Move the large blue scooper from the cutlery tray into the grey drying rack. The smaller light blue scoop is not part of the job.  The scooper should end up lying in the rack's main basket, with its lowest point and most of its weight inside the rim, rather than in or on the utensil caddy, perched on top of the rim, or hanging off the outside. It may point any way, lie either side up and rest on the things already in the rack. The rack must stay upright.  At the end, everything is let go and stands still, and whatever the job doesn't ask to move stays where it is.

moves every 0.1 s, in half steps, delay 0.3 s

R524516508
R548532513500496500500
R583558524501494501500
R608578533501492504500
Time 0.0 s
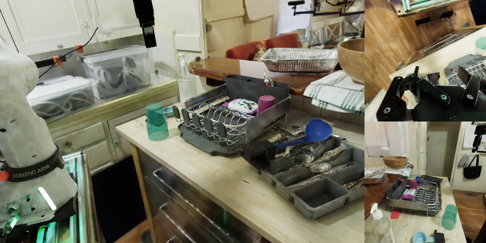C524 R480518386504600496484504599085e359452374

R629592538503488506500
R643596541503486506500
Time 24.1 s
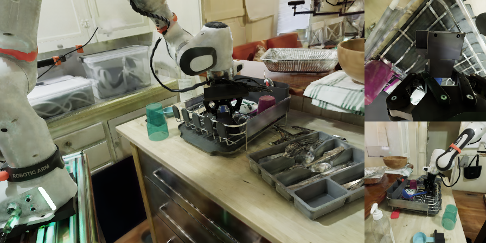C524 R528598459506597523401504510046e445463401

R497498500500500500517
R497498500500500500509
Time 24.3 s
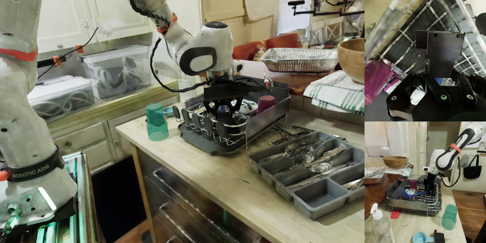C524 R528598459506597523401504510053e445463401

hold
hold
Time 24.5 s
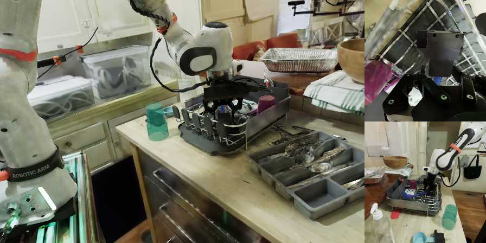C524 R528598459506597523401504509069e445463401

hold
hold
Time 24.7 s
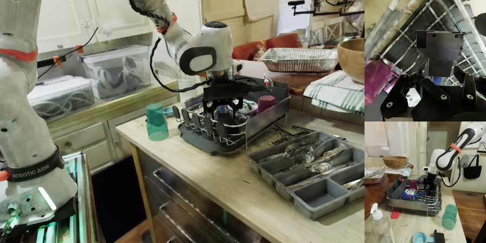C524 R528598459506597523401504509070e444462401

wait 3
R501480499
R500460497
R499424493
R496396490
R494380481
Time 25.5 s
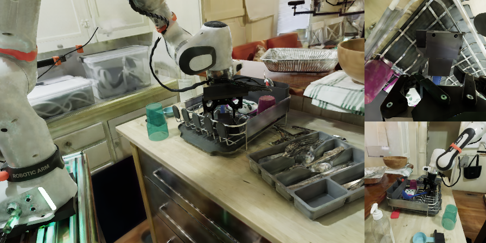C524 R528597459506597523401504509070e443462401

R489374477
R488394476
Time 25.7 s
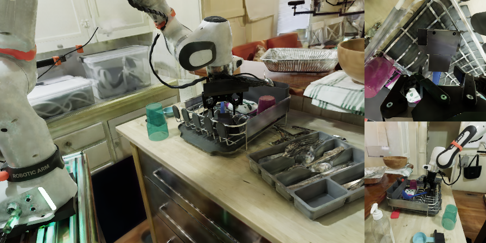C524 R528591459506597523400504509070e440459400

R487414477
R488450487
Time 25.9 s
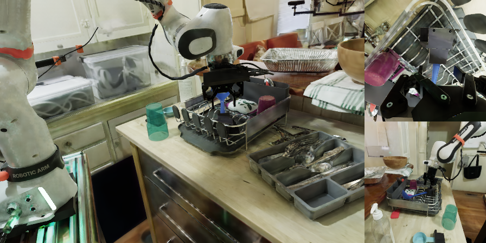C524 R529581458507597523400505508070e435456398

R490478495
R493498501
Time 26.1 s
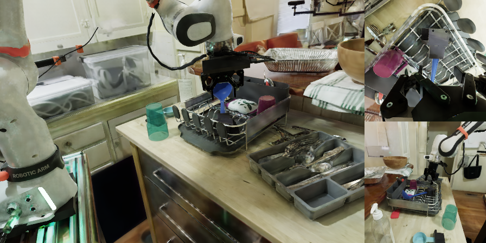C524 R528573456507597522400505508070e431453396

R496504504
R498504504506502503500
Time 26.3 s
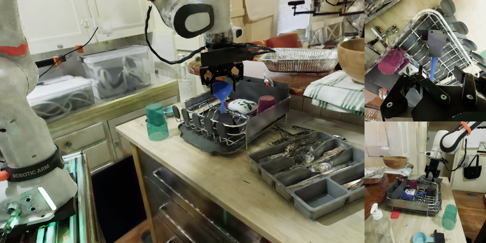C524 R527570455507597522400506508070e428451396

R501502504
R506500503
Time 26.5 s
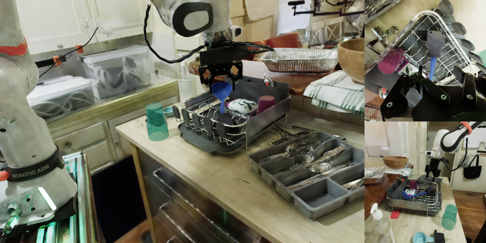C524 R527570455507597522400505508070e428451396

R504500502
R504502502
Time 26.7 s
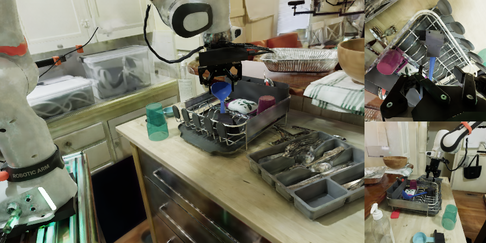C524 R526571455506597523401504510070e428451396

R504502502
R503502503
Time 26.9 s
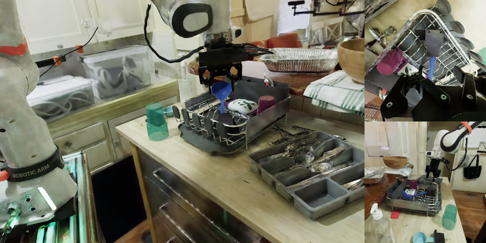C524 R526570455506597523401504510070e428451395

R503502503
R503502503
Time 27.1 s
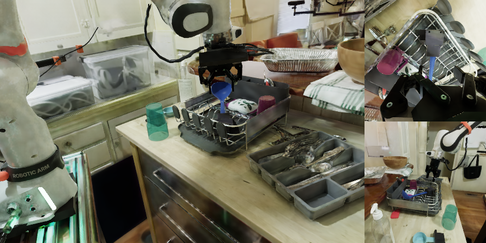C524 R526570455506597524401504510070e428451395

R504502502
R504502502
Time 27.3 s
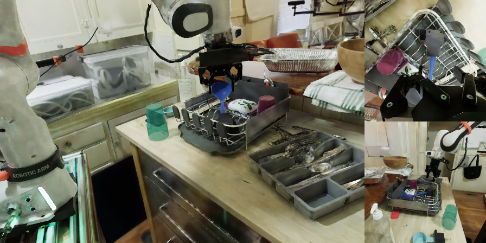C524 R526570455506597524400504509070e428451395

R504502502
R504500502
R504500502
R504498502
R504498502
R504500502
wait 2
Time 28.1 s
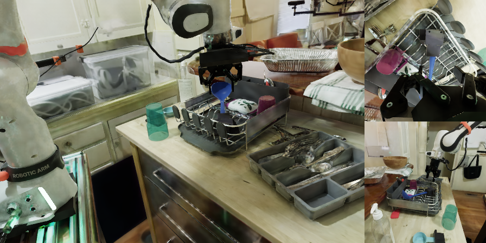C524 R526571455506597524400504509070e428451395

hold
hold
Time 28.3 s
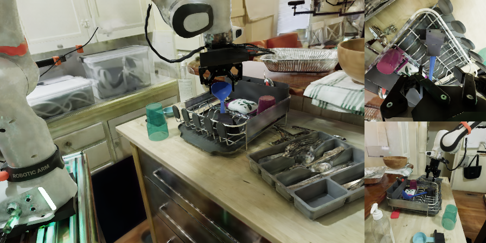C524 R527571455506597524400504509070e428451395

hold
hold
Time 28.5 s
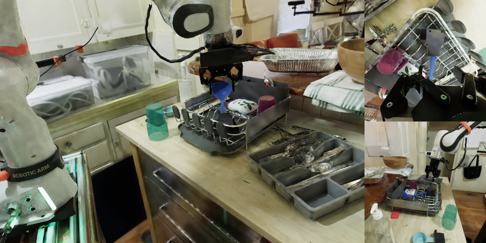C524 R527571455506597524400504509070e428451395

hold
hold
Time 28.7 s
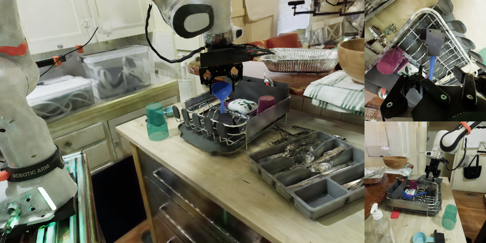C524 R527571455506597524400504509070e428451395

hold
hold
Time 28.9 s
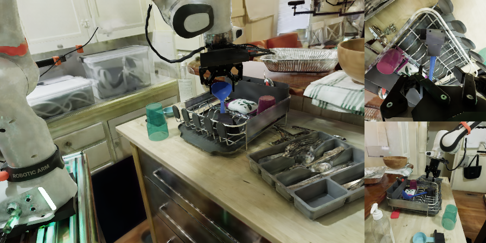C524 R527571455506597524400504509070e428451395

hold
hold
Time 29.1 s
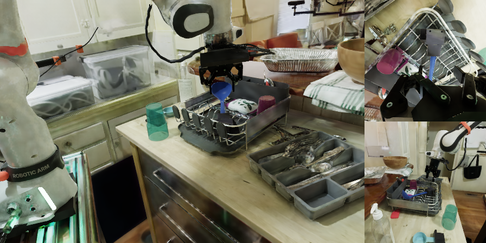C524 R527571455506597524400504509070e428451395

hold
hold
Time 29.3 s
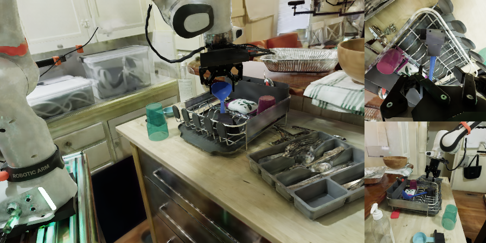C524 R527571455506597524400504509070e428451395

hold
hold
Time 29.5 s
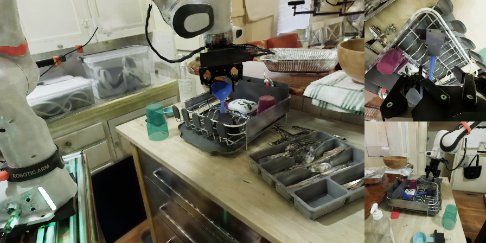C524 R527571455506597524400504509070e428451395

done
